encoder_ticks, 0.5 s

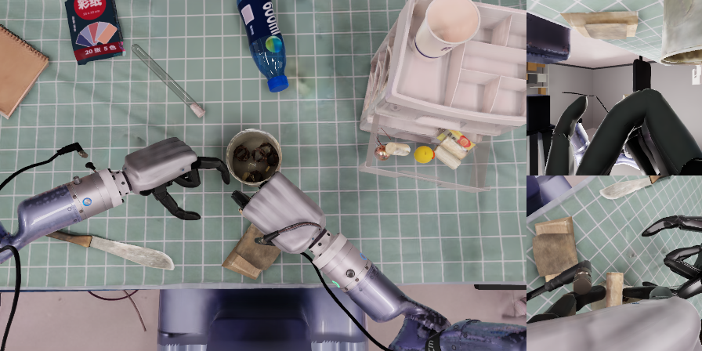R joints 56 -91 -7 -94 -72 74 -34, 371 4 152, 9 51 -85, 58 67 46, 18, tips 2 96 114, -12 116 143, -13 78 80, -33 85 79, -50 86 72. L joints -65 -77 11 -65 108 57 -72, 379 79 147, -57 -73 -38, 79 -61 -1, 68, tips 19 84 131, 35 141 146, 29 86 80, 43 86 70, 61 88 61. Camera 347 -27 801, 11 2 -99, 3 -100 -2
2689,1016,1967,973,1227,2891,1657,18,2,96,114,-12,116,143,-13,78,80,-33,85,79,-50,86,72,1307,1175,2178,1310,3279,2691,1230,68,19,84,131,35,141,146,29,86,80,43,86,70,61,88,61

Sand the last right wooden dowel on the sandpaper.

2689,1016,1967,973,1227,2891,1657,0,2,96,114,-12,116,142,-13,78,80,-33,85,79,-50,86,72,1237,1069,2201,1507,3320,2774,1009,75,18,85,130,35,141,146,29,86,80,43,86,70,61,88,61
